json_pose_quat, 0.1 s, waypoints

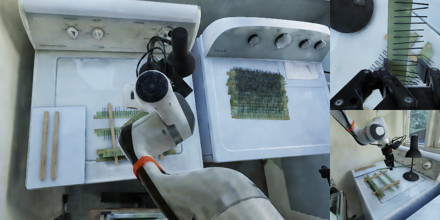R 495 104 147, 18 -18 -97, -72 -69 0, 47. Camera 278 222 875, 26 -20 -95, 2 -98 21
{"arm": {"position": [0.495, 0.104, 0.147], "rotation": [0.051, 0.913, -0.387, 0.119], "gripper": 0.047}}

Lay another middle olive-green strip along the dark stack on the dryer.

{"arm": {"position": [0.538, 0.117, 0.134], "rotation": [0.048, 0.932, -0.338, 0.125], "gripper": 0.008}}
